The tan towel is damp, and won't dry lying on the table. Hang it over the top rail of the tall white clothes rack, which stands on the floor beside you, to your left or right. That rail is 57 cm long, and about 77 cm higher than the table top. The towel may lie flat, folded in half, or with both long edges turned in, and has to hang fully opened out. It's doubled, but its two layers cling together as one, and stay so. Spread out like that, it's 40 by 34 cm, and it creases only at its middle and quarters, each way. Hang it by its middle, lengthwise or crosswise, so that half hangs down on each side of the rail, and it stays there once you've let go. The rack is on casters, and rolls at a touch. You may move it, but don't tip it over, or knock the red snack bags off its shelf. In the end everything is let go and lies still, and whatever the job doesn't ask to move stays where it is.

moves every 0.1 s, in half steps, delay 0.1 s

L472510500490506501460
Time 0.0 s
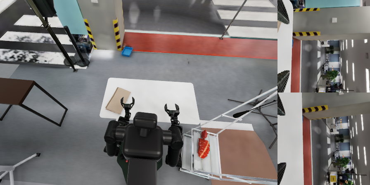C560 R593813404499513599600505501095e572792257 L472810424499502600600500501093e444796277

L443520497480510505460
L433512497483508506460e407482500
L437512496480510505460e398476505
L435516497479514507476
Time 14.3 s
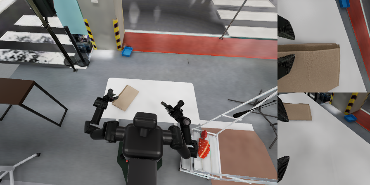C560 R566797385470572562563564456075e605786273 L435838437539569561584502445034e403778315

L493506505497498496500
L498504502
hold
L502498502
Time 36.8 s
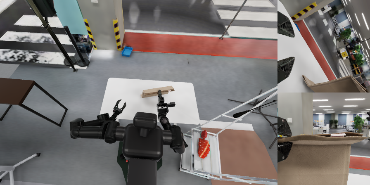C560 R559782423498519598505598481012e590795284 L461807404536521591583538459046e381742307

R555446505514514502490 L489494511496496488500
R568436507516518502490 L488492514496496488500
R543454504512512500490 L493496509497498494500
R541452505512512500490 L493494509497498492500
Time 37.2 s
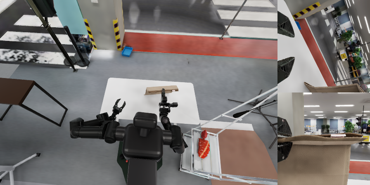C560 R568776424507513599503599486012e590795284 L459806406535521591586531460046e381741307

R555444505514516502490 L491492511496496488500
R568434507518518502490 L488492514496496486500
R569434501518520500490 L488492516496496486500
R572440496518524500490 L486490518496494484500
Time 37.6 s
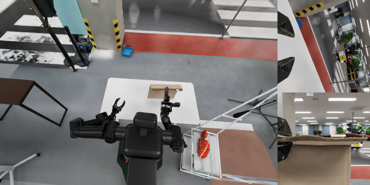C560 R581767424520504598501600495012e588795286 L457804409534520592590520462046e381741307

R556452495514520500490 L490492513496496488500
R555460487514524498490e494502515 L490490515496496486500
R566460477516532498490e490502517 L487488520494494483500
R561466472516534496490 L483486522493494481500
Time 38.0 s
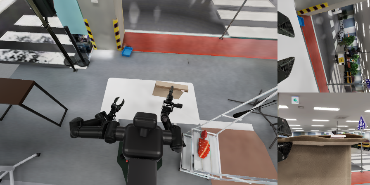C560 R593761421539496592502600504012e584797288 L455802412533521592593507465046e381740308

R558470468516534496490 L485484522495494480500
R558476464516536496490 L490490513498496488500
R560474464515536494490e486502530 L497494504
R557474460513536494490e497498537
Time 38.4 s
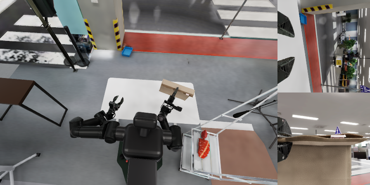C560 R605758413561487578507599511012e577798291 L453801414533520592594500467046e381740308

R553468457513536492490
R548470449513536492490
R549474443513536492490e487500526
R532480466507522495490e515496524
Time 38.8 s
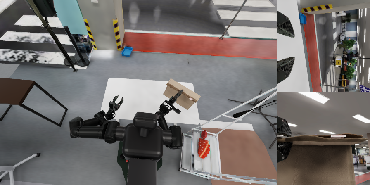C560 R614755403576480562514598514012e575798295 L453800414533520592594500467046e381740308

R526474466507520491490
R533468447511528489490
R529482460509522493490
R527480458507524493490e505496520
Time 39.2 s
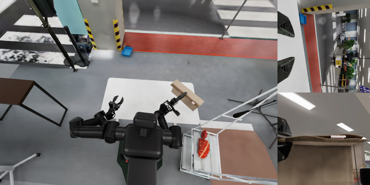C560 R619752396583474550521597515012e574798298 L453800415533520592594500467046e381740308

R533470441511532490490e501496524
R527474460509522491490
R521478457505522493490
R520468439507530489490
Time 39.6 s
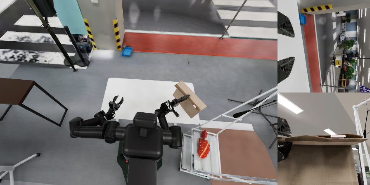C560 R623748387588467534529594515012e572797301 L453800415533520592594500467046e381740308

R516480455505522493490e498498514
R510480452505522493490e500498514
R506464439506530487490
R506476453505524491490
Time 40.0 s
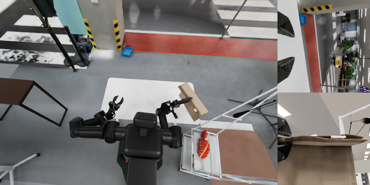C560 R624744376591461516537592511012e569797302 L453800415533520592594500467046e381740308

R506478455503522494490
R503472447505524491490e513498506
R503472447505522491490
R504480469503514494490
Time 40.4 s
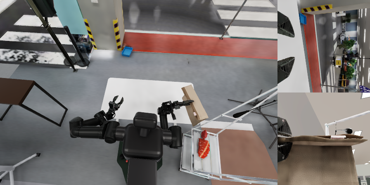C560 R625741367590457502543590506012e567797303 L453800415533520592594500467046e381740308

R503484473503512496490
R500482472503512494490e517498504
R502482471503512494490e519498504
R503480475503510494490
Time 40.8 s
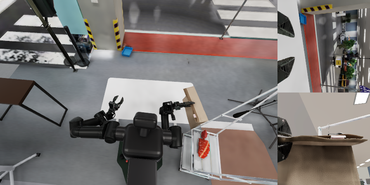C560 R625740363589455496545589503012e568797303 L453800415533520592594500467046e381740308

R501482480503508496490
R499484480503508496490
R499486480503508496490e510498503
R499486480503508496490e514498502
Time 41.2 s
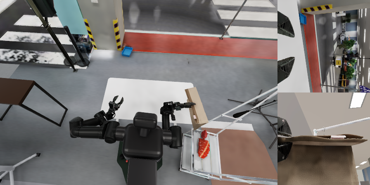C560 R625739360588454490546589501012e569797303 L453800415533520592594500467046e381740308

R502482484503508494490
R501486490501504496490
R501490494
R499492494
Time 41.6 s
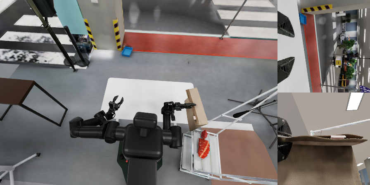C560 R625738358588453489547588500012e570797303 L453800415533520592594500467046e381740308

R499490496
R499490496
R499490496
R499494496
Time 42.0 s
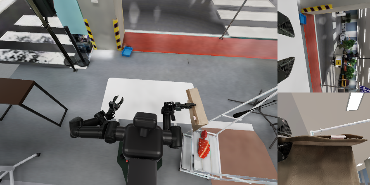C560 R625737358587452488548588501012e570797303 L453800415533520592594500467046e381740308

hold
hold
hold
hold
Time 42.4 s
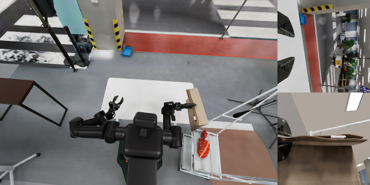C560 R625737358587452488548588501012e570797303 L453800415533520592594500467046e381740308

hold
hold
hold
hold
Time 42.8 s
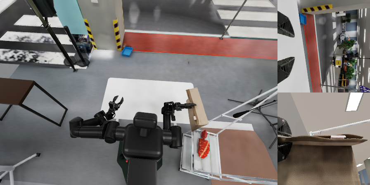C560 R625737358587452488548588501012e570797303 L453800415533520592594500467046e381740308

hold
hold
hold
hold
